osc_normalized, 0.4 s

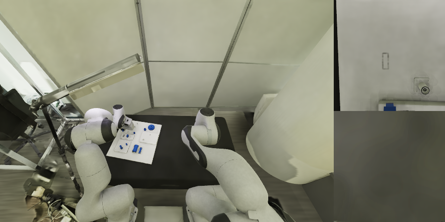R 332 -240 307, 1 0 -100, 2 -100 0, 78. L 589 340 64, -5 9 -99, -22 -97 -7, 9. Camera -121 -32 1116, 66 -2 -75, -3 -100 0

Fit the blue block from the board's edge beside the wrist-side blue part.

[0.000, 0.000, 0.000, 0.000, 0.000, 0.000, -1.00, -0.084, -0.001, -0.102, 0.003, 0.008, -0.004, 1.00]
